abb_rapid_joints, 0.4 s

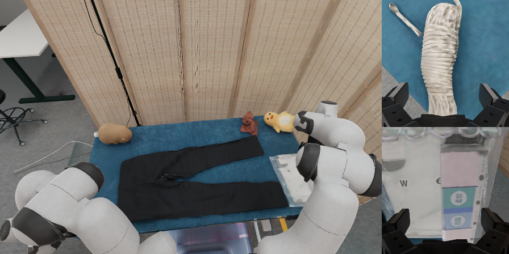R joints -21 32 -9 -96 -6 112 -76, 509 -582 137, -33 -2 -94, 7 -100 0, 85. L joints 37 26 32 -131 -50 133 106, 207 681 36, 27 -24 -93, -66 -75 0, 85. Camera -40 70 1098, 63 1 -78, -1 -100 -3
T_ROB_R: MoveAbsJ [-21.2,32.3,-9.5,-95.7,-6.2,111.6,-75.7], vmax, fine, tool0;
T_ROB_R: g_MoveTo 84.8;
T_ROB_L: MoveAbsJ [37.5,26.4,32.1,-130.9,-50.3,133.4,106.0], vmax, fine, tool0;
T_ROB_L: g_MoveTo 84.9;

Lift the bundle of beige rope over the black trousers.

T_ROB_R: MoveAbsJ [-20.5,29.8,-9.5,-98.1,-6.4,110.5,-74.7], vmax, fine, tool0;
T_ROB_R: g_MoveTo 84.9;
T_ROB_L: MoveAbsJ [37.7,28.4,31.5,-129.8,-50.4,135.0,105.7], vmax, fine, tool0;
T_ROB_L: g_MoveTo 85.0;
